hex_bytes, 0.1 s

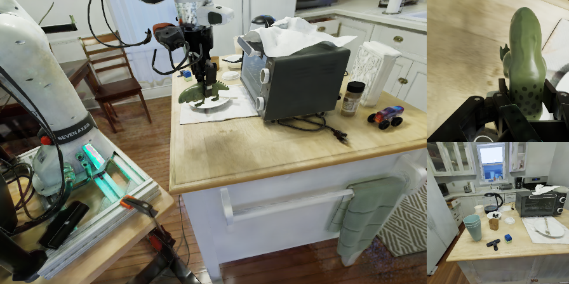R -52 253 565, -2 100 1, -45 -2 89, 42. Camera 396, -7 62 78, 99 11 0

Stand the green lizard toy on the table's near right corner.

84078385D7FE7FA80BF8F
